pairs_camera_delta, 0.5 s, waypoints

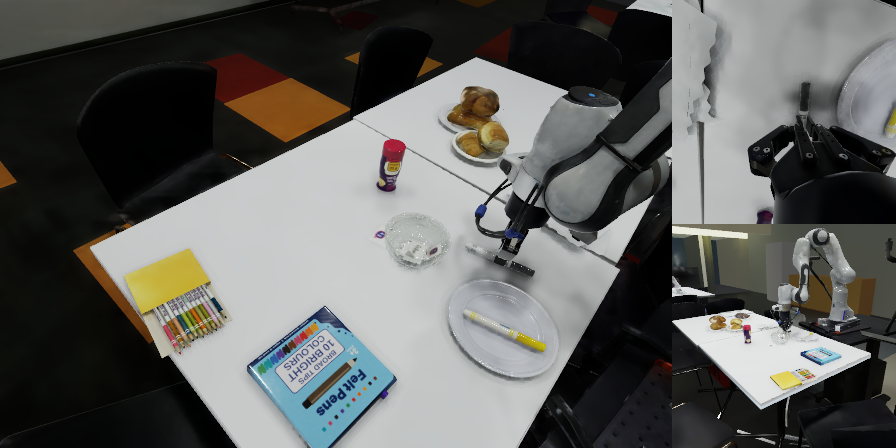R 335 67 786, -7 72 69, -50 58 -65, 15. Camera 597, 7 -70 -71

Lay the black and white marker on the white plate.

position x=-1 y=-1 z=+4 rotation rx=+1.5 ry=+0.4 rz=+0.6 grip=-15
